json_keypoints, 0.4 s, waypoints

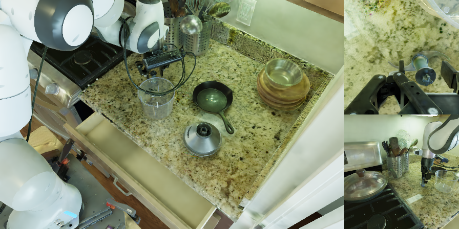R 563 128 48, 0 1 -100, -91 42 1, 55. Camera 60 -422 852, 42 38 -83, 67 -74 0
{"arm": {"points": [563.7, 126.5, 167.6, 597.6, 111.8, 47.3, 529.2, 143.6, 47.8]}}

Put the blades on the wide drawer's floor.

{"arm": {"points": [561.3, 125.7, 168.0, 577.3, 119.4, 47.9, 544.8, 134.5, 48.1]}}
